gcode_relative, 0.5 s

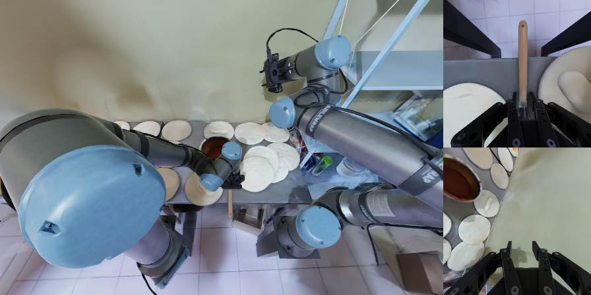R 534 -172 444, 74 34 -57, 52 24 82, 50. L 236 -33 17, -1 0 -100, 2 100 0, 32. Camera -111 1 771, 62 1 -78, 1 -100 -1

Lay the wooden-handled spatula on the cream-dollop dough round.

T1 G91 G1 X0.0 Y0.0 Z0.0 A0.0 B0.0 C0.0 S49.6
T2 G91 G1 X3.1 Y0.1 Z-0.9 A0.0 B0.0 C0.0 S31.5
